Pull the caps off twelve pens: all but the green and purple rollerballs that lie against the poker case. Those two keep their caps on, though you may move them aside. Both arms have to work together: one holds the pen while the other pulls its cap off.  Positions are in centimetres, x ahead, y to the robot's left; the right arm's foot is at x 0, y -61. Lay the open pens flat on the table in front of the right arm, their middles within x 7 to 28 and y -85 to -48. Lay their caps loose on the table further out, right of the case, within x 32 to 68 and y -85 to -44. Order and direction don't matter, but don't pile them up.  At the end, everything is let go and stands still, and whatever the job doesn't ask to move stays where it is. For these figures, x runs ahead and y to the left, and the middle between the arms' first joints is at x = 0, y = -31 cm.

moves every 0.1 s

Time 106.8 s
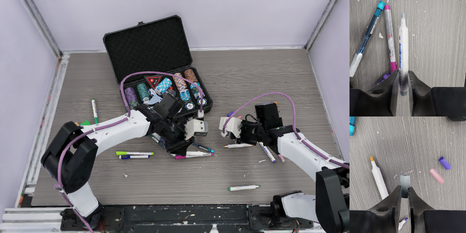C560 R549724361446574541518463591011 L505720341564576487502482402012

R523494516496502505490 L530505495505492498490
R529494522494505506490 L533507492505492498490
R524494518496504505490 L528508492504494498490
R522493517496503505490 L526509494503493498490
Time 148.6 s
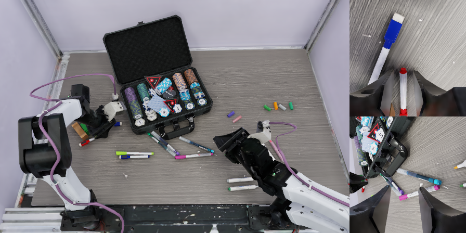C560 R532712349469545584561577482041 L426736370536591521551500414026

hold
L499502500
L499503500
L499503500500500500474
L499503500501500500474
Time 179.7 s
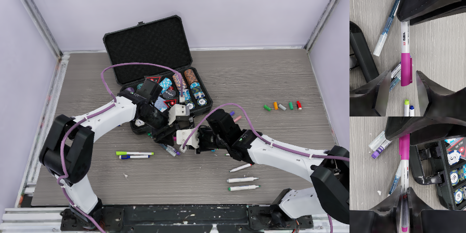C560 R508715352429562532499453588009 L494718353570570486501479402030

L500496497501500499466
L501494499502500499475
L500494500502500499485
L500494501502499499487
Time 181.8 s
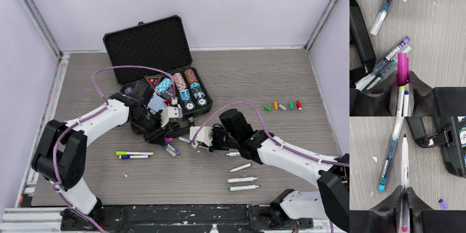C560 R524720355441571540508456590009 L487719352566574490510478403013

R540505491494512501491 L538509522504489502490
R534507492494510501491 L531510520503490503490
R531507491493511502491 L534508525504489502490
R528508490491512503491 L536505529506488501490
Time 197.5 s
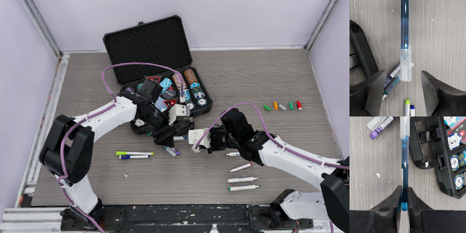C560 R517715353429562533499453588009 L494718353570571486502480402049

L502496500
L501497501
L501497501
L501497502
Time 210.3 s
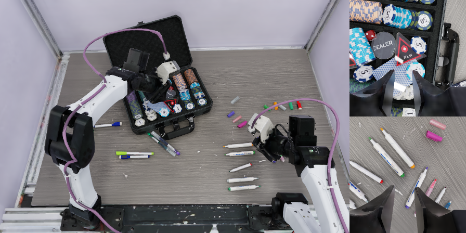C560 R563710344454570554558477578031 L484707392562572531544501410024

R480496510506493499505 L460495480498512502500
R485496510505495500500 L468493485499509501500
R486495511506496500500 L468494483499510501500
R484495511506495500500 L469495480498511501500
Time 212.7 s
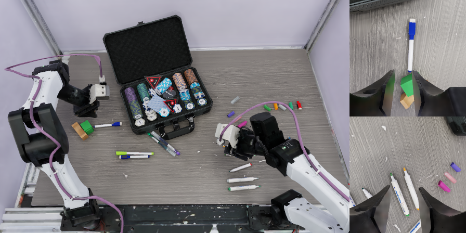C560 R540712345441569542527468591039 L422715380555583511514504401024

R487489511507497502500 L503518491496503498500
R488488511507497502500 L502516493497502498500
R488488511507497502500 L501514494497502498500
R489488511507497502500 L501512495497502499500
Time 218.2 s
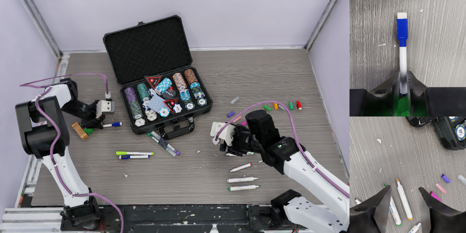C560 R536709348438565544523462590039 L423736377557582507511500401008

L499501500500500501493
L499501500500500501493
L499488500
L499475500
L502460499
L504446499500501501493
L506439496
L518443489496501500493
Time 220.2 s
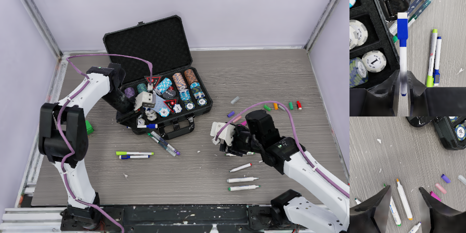C560 R536709348438565544523462590039 L462718366555582483502478402008

L548487482489497497493
L548488484489497497493
L549489486489497497493
L549488486490497496493
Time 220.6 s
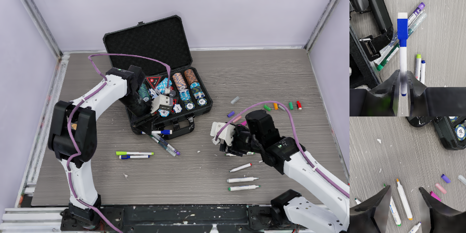C560 R536709348438565544523462590039 L475719361555580475501469405008

L549487487490497496493
R493500500501496499508 L550486487490497496493
R486501501503493499508 L551486487490497496493
R482501502503492499505 L544487488490497497493
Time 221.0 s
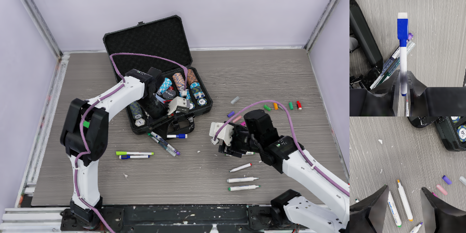C560 R534710348438567542521463591046 L489719357555577468500461408008

R471500503506487500505 L540486488491498497493
R462498506509484500505 L537485490491498497493
R457498509511482501500 L527485492493498497493
R459498510511484502500 L518485493495498497493
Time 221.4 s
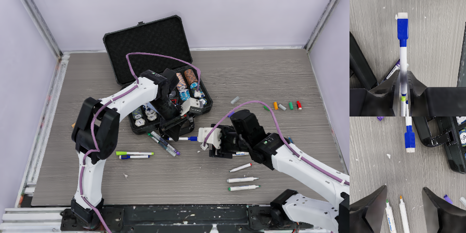C560 R525713348434567534507461592051 L498719354555575464500456410008

R467496511510488503500 L509485495496497497493
R473496511509492503500 L506485497497498497493
R477496511508494503500 L505485497498498497493
R480498509506496503500 L505485498498499497493
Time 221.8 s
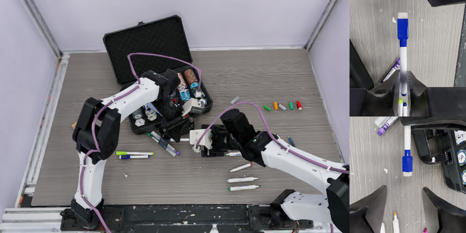C560 R518715350431565531501457590051 L499719354555574463501455411008

R483499509506497502500 L505486498499499497493
R486498507505498502500 L503488499
R488498507505498502500 L501492497
R489498508505499502500 L499494498
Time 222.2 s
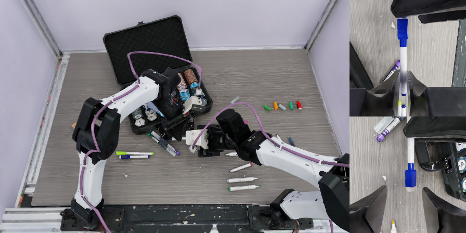C560 R515716351430565531499456590051 L500717354558573463501454411008

R489499508505499502500 L499494498
R489499507504499501500 L499495499
R491497506504500501500 L499495500
R494496505504500501500 L500497501
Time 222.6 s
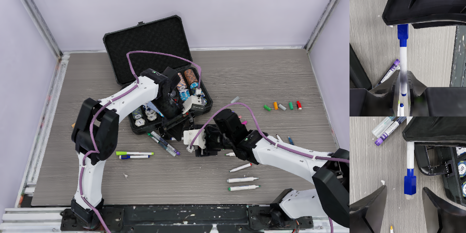C560 R513718352429564530498456590051 L500716354558573463501454411008

R496495504504500501500
R497496504504501501500
R498497504503501500500 L500502501
R498497503503501500500 L500502501
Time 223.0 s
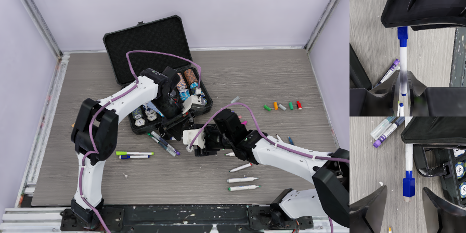C560 R512717352429563531499455589051 L500715354558573463501454411008

R498498503
R499498502
R500499502
hold
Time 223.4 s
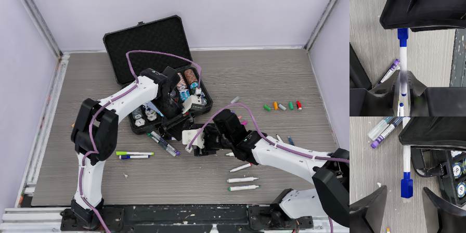C560 R512717353429563532499453588051 L500715354558573463501454411008

L499502501
hold
hold
R500499501500500500475
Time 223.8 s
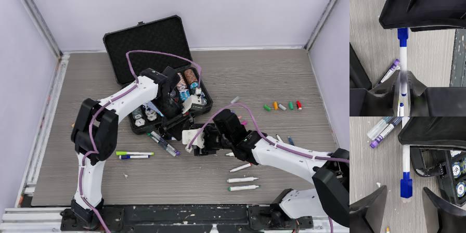C560 R512716353429563533499453588047 L500715354558573463501454411008

R500498502500499500475
R500498502500499500460
R500499502500500500472
R501502500499500500482
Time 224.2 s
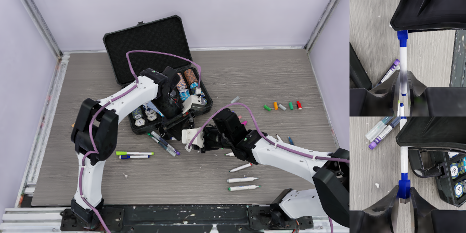C560 R512716353429562533499453588016 L500715354558573463501454411008

R501502501499500500485
R501502501500500500485
R501501501500499500485
R505504501499501498490 L496503499499500502493
R508507501498502497490 L493504499499499504493
R513510501498503495490 L489506498498499506493
R519512501498504494490 L486507497498499508493
R528515501497505493490 L483508496497499509493
R536517500497506491490 L480509496497499511493
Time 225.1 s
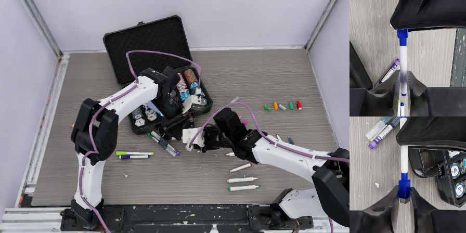C560 R513716354429563532499454589016 L500716354557574464501455411008

R545519500497507490490 L478509495496498512493
R549519499498507489490 L477509493495498512493
R542516494497504491490 L481508495496499510493
R535515490497502492490 L483508497497499508493
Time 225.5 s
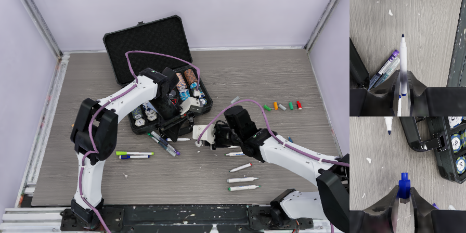C560 R525718357437567538504453588016 L496717353552577462505453412008

R539514493496502494490 L486508498498499507493
R545514497494502496490 L488507499498499505493
R536513495494501498490 L490507499498499505493
R531512499492501500490 L491506499498499504493
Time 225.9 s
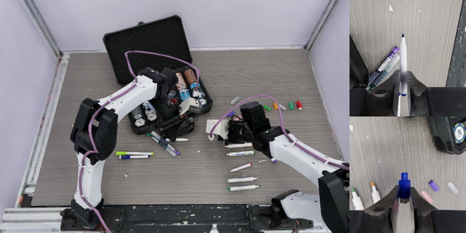C560 R537720361442570543510454588016 L495717353551577462506453412008

R525510502491501501490 L491506499498499504493
R530510510489504503490 L491506499498499504493
R524507510491504502490 L492506499498499504493
R520503513492504504490 L503507496501499503493
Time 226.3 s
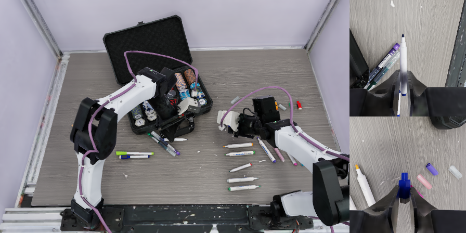C560 R547722367445572543517460590016 L493717353549578462508453412008

R519502515491505505490 L515507493503500501493
R523503521490507506490 L526506492506499500493
R520503516491506505490 L527502495507499498493
R518504514491506506490 L536499496510499496493
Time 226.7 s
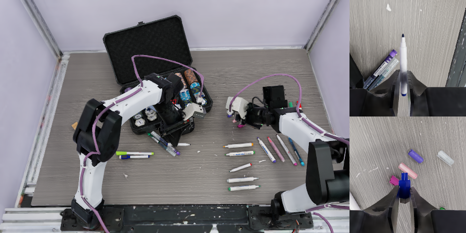C560 R555722376448573544528465590016 L497721350546580463509454412008

R518503515490506507490 L541497497512498495493
R522503521489508508490 L549496496515497495493
R519503515490507507490 L543492497514498494493
R517503513490508508490 L545489499515497493493
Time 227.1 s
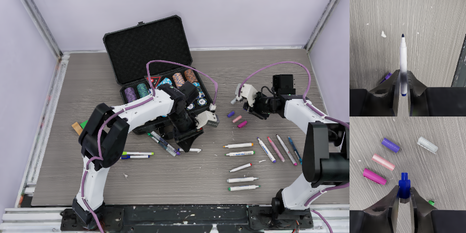C560 R564722386449573546537470588015 L508724346546583468508461408008

R516504513489509509490 L545488502515496492493
R520503520488511510490 L550489501516496492493
R517504514490510509490 L543489501514497493493
R517503513490510510490 L545489498514497492493
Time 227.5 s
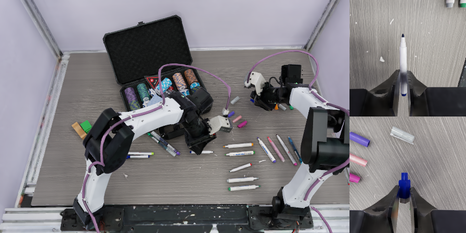C560 R572723395451573548547476585015 L518725343547585477507470405008

R516503512489511511490 L545490501514497492493
R520503520489512513490 L549491502515496492493
R516503514490510511490 L542491503513497492493
R514505510490510511490 L548492501513497492493
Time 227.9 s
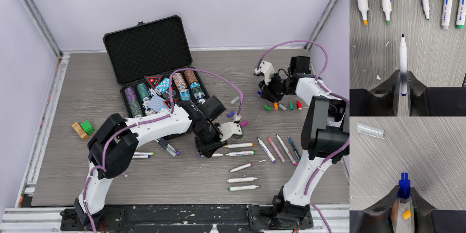C560 R579723404452572550557482580015 L526725341548586484507478403008

R511506508490509511490 L554493502514497491493
R510506511491509511490 L558493503515497491493
R510511510491508511490 L560497500516498490493
R509514505491508511490 L557498500515498490493
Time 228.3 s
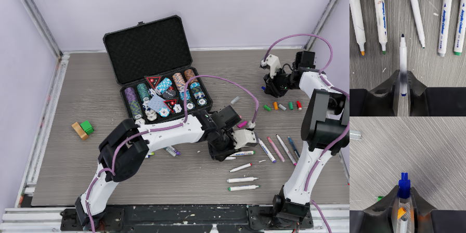C560 R585725411453572551565489575015 L538728338550587493506489401008

R506514502492506510490 L551498503514497490493
R500515498494504509490 L543500506511497490493
R496514496495502507490 L535500508509497490493
R495512495497501506490 L529500508507497490493
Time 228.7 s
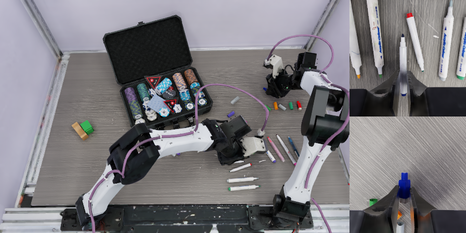C560 R587730412453572551569494572015 L545733338550586500506496400008

R495511495497501506490 L527498507506497491493
R495509494497500505490 L525496504505498491493
R494511492497500505490 L522497502504499492493
R494511491497500505490 L521497502504499492493
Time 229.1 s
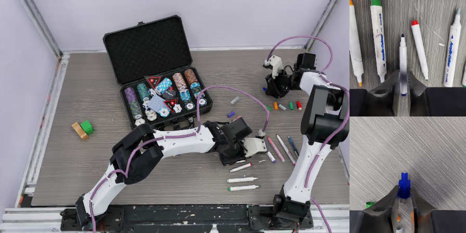C560 R587731413453571552569494572015 L547735339551586502507498400008

R494512491497500505490 L519498502504499492493
R493515489496500506490 L518501501503499493493
R493516488495500506490 L516502500503499493493
R493514487495500506490 L515501499503499494493
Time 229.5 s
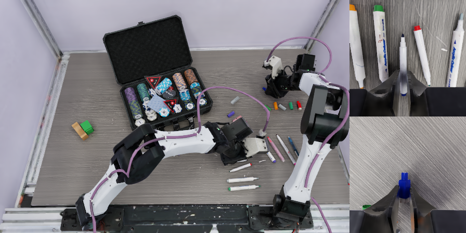C560 R587733414453571552569493572015 L548736340553585503508499400008

R493511487495500505490 L514500499502499494493
R493509487495500505490 L512499498502499495493
R493509487495500505490 L512499498502500495493
R493509487495500505490 L511499498502500496493
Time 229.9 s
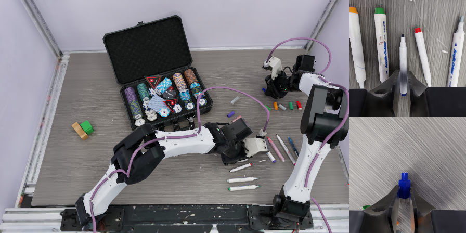C560 R587734413452571552569494572015 L549736340554584504508499400008

R494507488495500505490 L511499498502500496493
R496504492497500504490 L510499498501500496493
R498502495498500502490 L508499498501499497493
R499502496 L505500500
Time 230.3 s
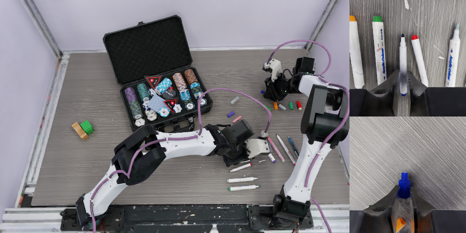C560 R586735412450570550570498572015 L551736339556583504507500400008

R499501497 L502500501
hold
hold
hold
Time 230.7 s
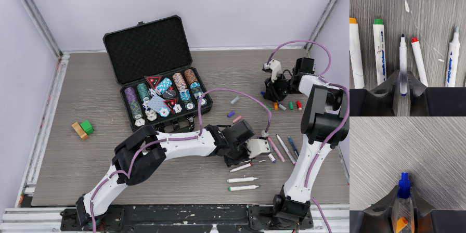C560 R586735411450571549570500572015 L552736339557582505508500400008

hold
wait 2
R500499501500500500514 L499500500500500500514
R501499501500500500510 L499500500500500500510
R501499501501500500509 L499500500500500500509
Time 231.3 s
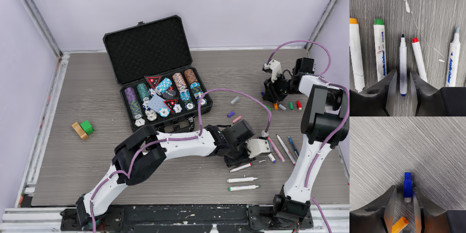C560 R586735411450571549570500572025 L552736339557582505508501400019

hold
R500499502
R500499502
R500483502 L499484499
R500467501 L499468499
R493446497501498500500 L493446500
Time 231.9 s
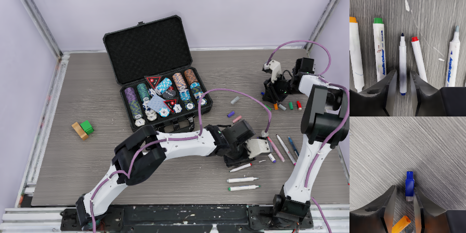C560 R585735409449572547570502572025 L551735339556583505508500400019

R487424496502497499500 L489423501500499499500
R488430498504497499500 L493425502501499496500
R478443492504496499500 L487427504502497494500
R467465483502494500500 L478440506502495494500
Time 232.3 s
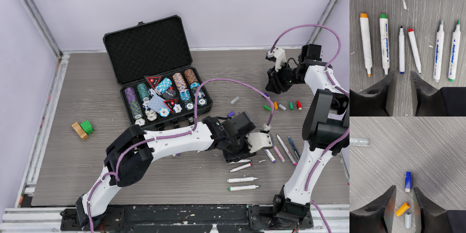C560 R583717410449570549568498573025 L548721338556583505509500400019

R457478475499492500500 L467452507500494496500
R464484478498493500500 L470464506500494498500
R465485479500494500500 L467471507500494497500
R466488480501494500500 L465476506501493496500
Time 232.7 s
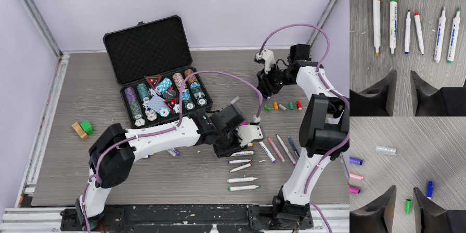C560 R573715404445571544563500578025 L541714340556582507514500401019

R461493475501493500500 L458480506501492496500
R467491483502494499500 L471475509502493494500
R467489486504494499500 L476471513504493491500
R467489486504495499500 L474474513504493491500
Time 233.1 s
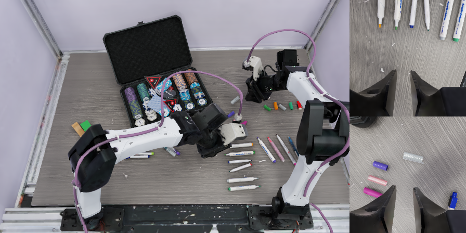C560 R561716396441571537556503583025 L526714340554583510521498402019

R462491482504494499500 L464479512503492492500
R468491486504495498500 L473478511503493493500
R469491488505495498500 L476476511504494492507
R470492488505496498500 L476477510504494491507
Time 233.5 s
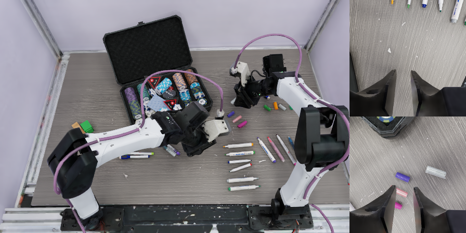C560 R549715390437571532549504587025 L515713342555582515528498404022

R466494484504495498500 L467482509503493492505
R461493482504495498500 L463481511503492492500
R461493483505495498500 L465479511503493492500
R462493483505495498500 L467480509503494492500
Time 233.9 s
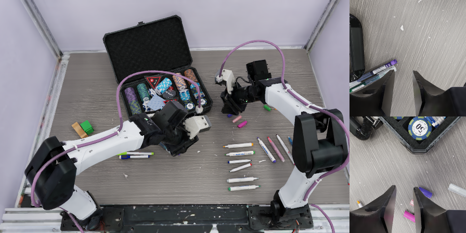C560 R536716383434571526541505591025 L501712344554581521538498407025

R463494484505495498500 L466482508503495492507
R463493485505495498500 L465484507503496493507
R463494484505496498500 L465484507503496493505
R462494484505496498505 L465484507503497494500
